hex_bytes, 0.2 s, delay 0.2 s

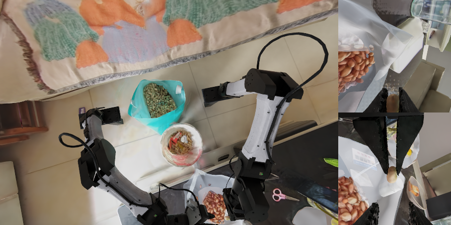R 157 604 -315, 98 19 -3, 14 -79 -59, 30. L 230 610 -303, -3 56 -83, 11 -82 -56, 13. Camera 1168, 0 99 13, 100 0 0

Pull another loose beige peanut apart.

8087EF8B37F283A7CFAC7800800800800800800E48
